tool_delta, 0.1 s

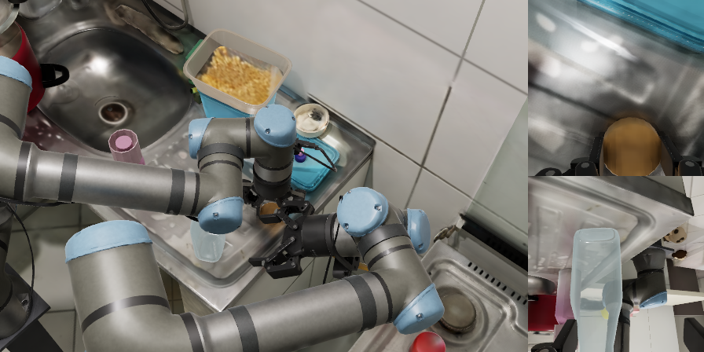R -15 1101 565, -85 49 18, -22 -2 -98, 88. L 16 1239 706, -1 100 0, 98 0 -21, 49. Camera 1355, 0 84 54, 100 0 0

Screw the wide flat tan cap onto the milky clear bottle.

R500500500 L500500496500500500460
